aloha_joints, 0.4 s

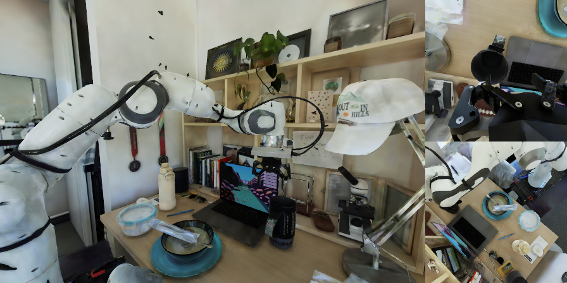R joints -8 41 -12 -68 8 108 -42, 717 -204 227, 0 0 -100, -36 93 0, 88. Camera 95 -559 500, 65 75 -12, 75 -66 -1
[-0.134, 0.716, -0.217, -1.182, 0.143, 1.889, -0.741, 1.00]

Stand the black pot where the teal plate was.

[-0.137, 0.729, -0.211, -1.252, 0.153, 1.971, -0.751, 0.60]
